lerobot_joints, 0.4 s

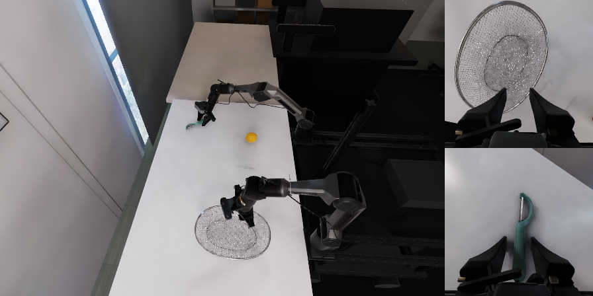R joints -12 150 -128 31 59 -70, 582 -354 15, 41 33 -85, 66 -75 2, 46. L joints -9 94 -69 -4 61 -31, 334 249 138, 14 -3 -99, 38 -92 9, 45. Camera 371 617 1001, 5 -62 -78, -100 -9 0
{"right_j1.pos": -12.3, "right_j2.pos": 150.5, "right_j3.pos": -128.3, "right_j4.pos": 31.5, "right_j5.pos": 58.7, "right_j6.pos": -69.8, "right_grip.pos": 46, "left_j1.pos": -9.0, "left_j2.pos": 94.0, "left_j3.pos": -68.8, "left_j4.pos": -3.7, "left_j5.pos": 60.6, "left_j6.pos": -31.0, "left_grip.pos": 45}

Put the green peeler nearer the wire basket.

{"right_j1.pos": -12.3, "right_j2.pos": 150.5, "right_j3.pos": -128.0, "right_j4.pos": 31.5, "right_j5.pos": 58.4, "right_j6.pos": -70.0, "right_grip.pos": 46, "left_j1.pos": -9.0, "left_j2.pos": 94.0, "left_j3.pos": -68.8, "left_j4.pos": -3.7, "left_j5.pos": 60.6, "left_j6.pos": -31.0, "left_grip.pos": 46}
